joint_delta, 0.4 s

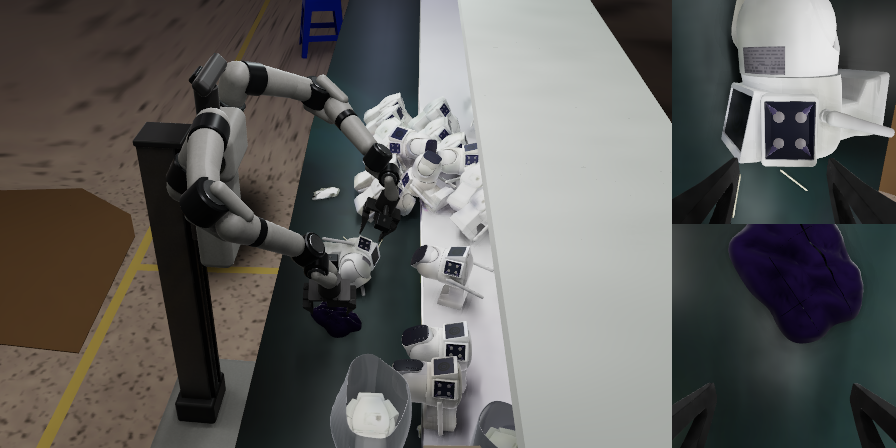R joints -62 73 -89 -114 8 16 -43, 314 -216 106, -2 25 -97, 100 10 0, 84. L joints -63 32 -72 -92 7 46 -79, 397 86 138, -37 -11 -92, -93 1 37, 56. Camera 477 -1533 1278, -9 82 -56, 99 11 0

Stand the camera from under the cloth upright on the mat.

R500500500500500500500501 L519498491497500499518500
